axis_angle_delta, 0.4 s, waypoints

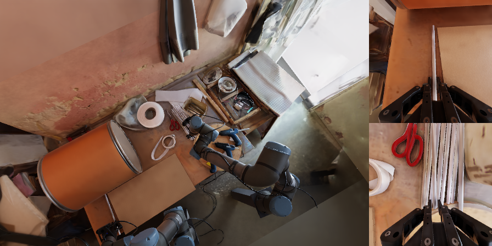R 627 4 30, 1 0 -100, 34 -94 0, 20. L 233 724 22, 42 6 -91, 14 -99 0, 19. Camera 345 183 1400, 27 -10 -96, -34 -94 0

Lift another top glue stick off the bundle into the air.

right position: 0.5 0.2 -0.4; rotation: -0.54 0.84 0.03 0.3; gripper: 1.7
left position: -0.9 -2.0 4.9; rotation: 0.01 -0.02 -1.00 4.8; gripper: 1.9
